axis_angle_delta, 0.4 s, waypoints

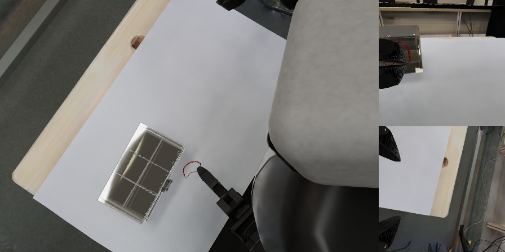R 370 -346 198, 54 14 -83, 25 -97 1, 92. L 172 70 75, 82 -25 -52, -52 6 -85, 2. Camera 171 131 1032, 9 -15 -98, -85 -53 0

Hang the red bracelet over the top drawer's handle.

left position: 1.1 3.6 0.2; rotation: -0.53 -0.27 0.80 28.1; gripper: 0.0
